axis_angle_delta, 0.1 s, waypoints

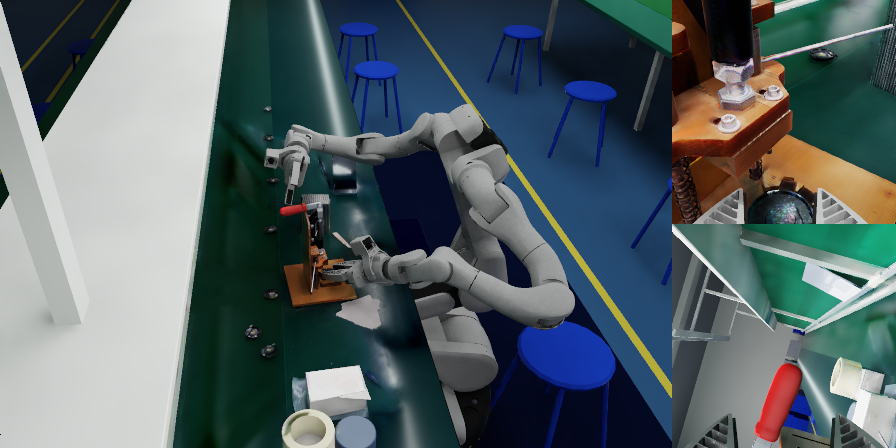R 487 13 273, 10 99 4, 28 1 -96, 55. L 383 110 56, 58 -65 -50, -75 -67 0, 39. Camera 513 1510 1184, -8 -82 -56, -99 10 0

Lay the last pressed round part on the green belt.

right position: 0.0 0.0 0.0; rotation: -0.22 0.97 -0.09 0.7; gripper: 5.6
left position: 0.0 0.0 0.0; rotation: 0.18 0.36 0.91 0.5; gripper: 3.3
